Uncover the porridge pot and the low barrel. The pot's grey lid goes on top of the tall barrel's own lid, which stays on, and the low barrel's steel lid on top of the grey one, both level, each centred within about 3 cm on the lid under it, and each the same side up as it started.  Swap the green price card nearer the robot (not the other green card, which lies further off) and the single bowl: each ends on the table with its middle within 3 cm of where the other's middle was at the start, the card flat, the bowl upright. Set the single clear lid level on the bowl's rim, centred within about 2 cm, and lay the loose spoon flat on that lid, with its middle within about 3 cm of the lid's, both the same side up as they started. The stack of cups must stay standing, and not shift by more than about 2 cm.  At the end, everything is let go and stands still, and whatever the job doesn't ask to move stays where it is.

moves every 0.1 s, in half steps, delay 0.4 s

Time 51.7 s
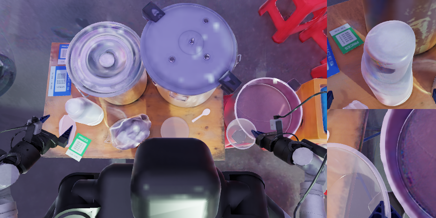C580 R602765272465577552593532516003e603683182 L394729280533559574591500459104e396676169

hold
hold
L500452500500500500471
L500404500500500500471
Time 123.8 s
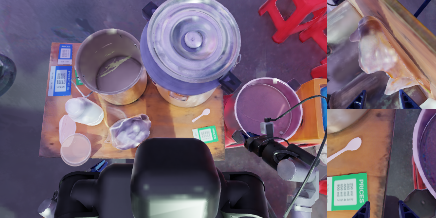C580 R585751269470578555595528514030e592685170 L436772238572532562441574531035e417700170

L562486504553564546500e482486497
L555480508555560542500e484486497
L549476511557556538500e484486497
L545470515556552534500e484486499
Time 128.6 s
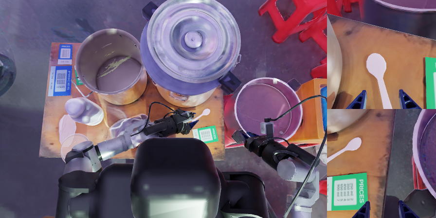C580 R585751269470578555595528514030e592685170 L539778290583545532537500407035e426720241

L513520507498498506500e524504502
L535554518493492517500e570510501
L541560519491490519500e582510500
L519532511495494510500e544504499
L496512506
L494502504
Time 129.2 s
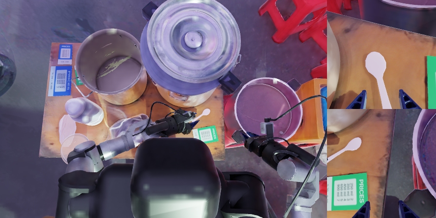C580 R585751269470578555595528514030e592685170 L541782291581548533537500407035e429720241

L496502502
L496502502
L496502504
hold
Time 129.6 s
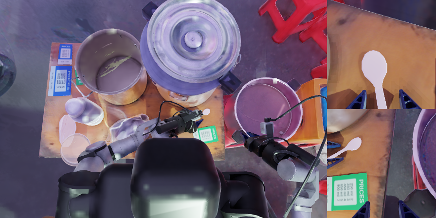C580 R585751269470578555595528514030e592685170 L546787293577554534540500408035e438721241

L498502502500498500464
L500500502502500500464
L502500498500500500478
L502500498500500500492
L502500498500500500492
L500500500500500500492
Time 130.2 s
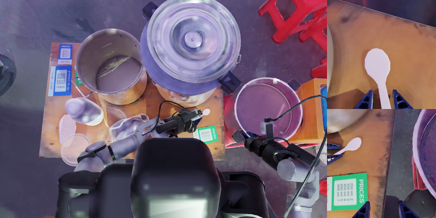C580 R585751269470578555595528514030e592685170 L545787293577554534541500409009e438722241

L500498500
hold
hold
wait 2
L496498498500498498492e496502494
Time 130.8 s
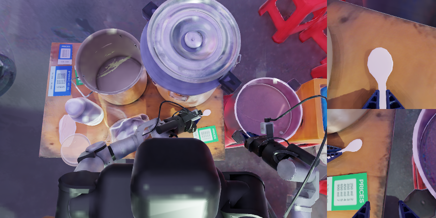C580 R585751269470578555595528514030e592685170 L545787293577554534541500409009e438722240

L486486495499494490492e481506479
L469470492499490480492e459510457
L447454492498484474492e441510436
L425436493500476470492e428504415
L405420493504472468492e421496399
L389406492508470467492e418482387
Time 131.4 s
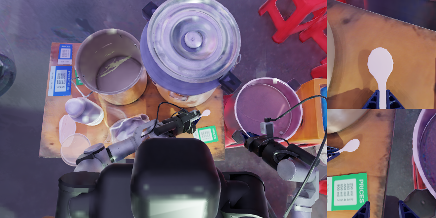C580 R585751269470578555595528514030e592685170 L543785292578551536543498410009e435722237

L375392489512470471492e420466381
L369382483516470475492e424450381
L372374479517470479492e430438387
L386376474517474485492e443430398
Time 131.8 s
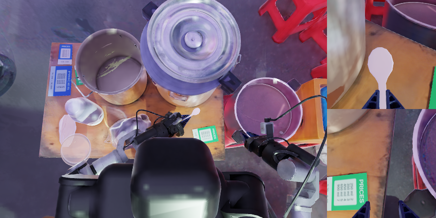C580 R585751269470578555595528514030e592685170 L527771291580533550556488418009e421722220

L404380475517480487492e452430417
L426396477513486489492e462436437
L449418482512490493492e473448456
L469450488508494497492e484468475
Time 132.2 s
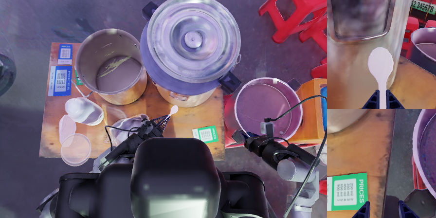C580 R585751269470578555595528514030e592685170 L501748287572513569570486430009e406712197

L488480495e493486490
L498494500
hold
hold
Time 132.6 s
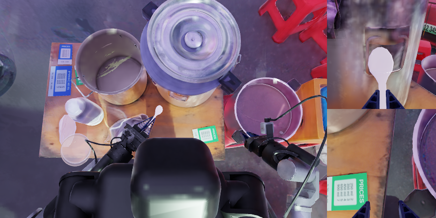C580 R585751269470578555595528514030e592685170 L488729283565502576575488435009e399701185

hold
L480518499496496502492e498492494
L427566493487488509492e487468481
L354622474473478518492e472436468
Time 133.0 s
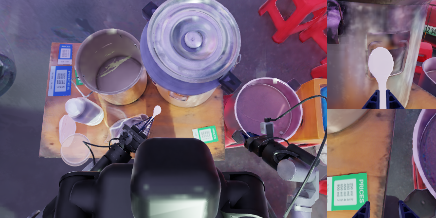C580 R585751269470578555595528514030e592685170 L487727283565502576576488436009e398698184

L288652447464472527492e463408460
L244646417460470531492e461388463
L224614395462470535492e462380475
L234570386468476534492e467382488
L268530396474482528492e474396502
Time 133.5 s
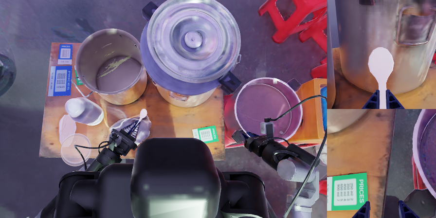C580 R585751269470578555595528514030e592685170 L461747278553520582585487449009e393687179

L320504420479488521492e481420509
L392496451487494513492e489450509
L457496481494500506492e496480504
L492500495
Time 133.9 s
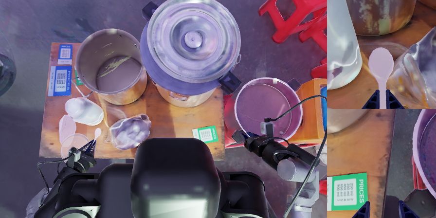C580 R585751269470578555595528514030e592685170 L414762259533546583594495465009e387668176

hold
hold
hold
hold
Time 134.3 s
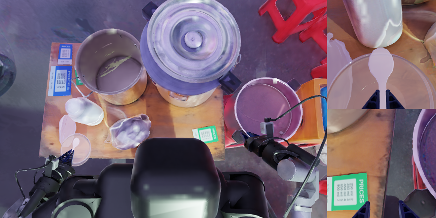C580 R585751269470578555595528514030e592685170 L395762251526555580595500469009e385658177

L498512500e502514498
L498536500e504538500
L500544500e502544504
L502526500e500526504
L502506500
hold
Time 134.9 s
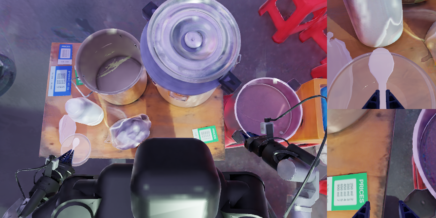C580 R585751269470578555595528514030e592685170 L395764251526555580595500469009e385660176

hold
hold
L500500500502500500527
L500500500500500500527
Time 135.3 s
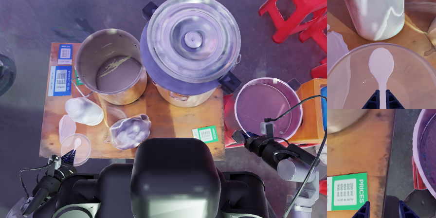C580 R585751269470578555595528514030e592685170 L395768251526555579595500469009e385664177

L500502500500500500520
hold
hold
hold
hold
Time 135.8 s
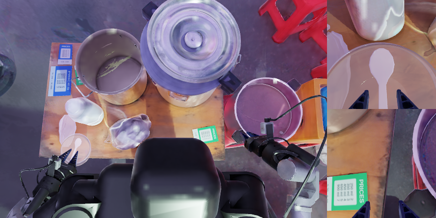C580 R585751269470578555595528514030e592685170 L395769251526555580595500469032e385665177

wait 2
L498478494
L497456486
L495446484
L495448484
L493446484
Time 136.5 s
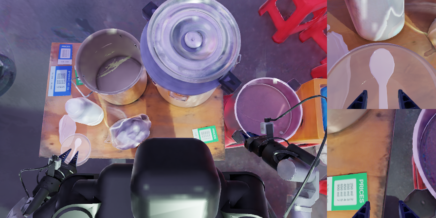C580 R585751269470578555595528514030e592685170 L395768251526554580595500469034e385664177

L493446484
L497468492
L500490498
hold
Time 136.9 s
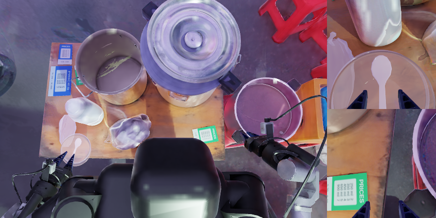C580 R585751269470578555595528514030e592685170 L394757247526554580595500469034e386653176

hold
hold
hold
hold
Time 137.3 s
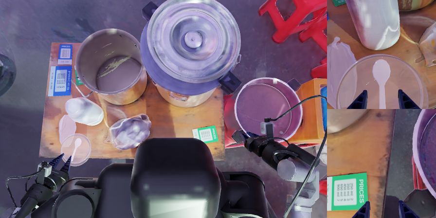C580 R585751269470578555595528514030e592685170 L393753246526554580595500469034e386648176

hold
hold
hold
hold
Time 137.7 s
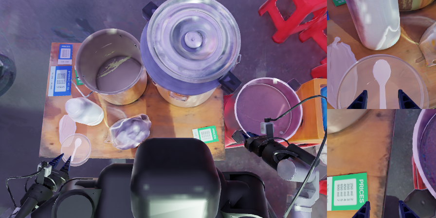C580 R585751269470578555595528514030e592685170 L393753246526554580595500469034e386648176

hold
hold
hold
hold
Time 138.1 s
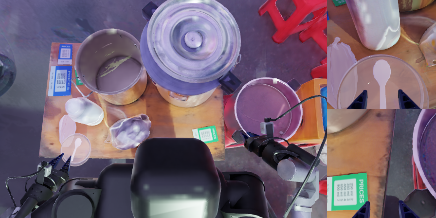C580 R585751269470578555595528514030e592685170 L393753246526554580595500469034e386648176

done
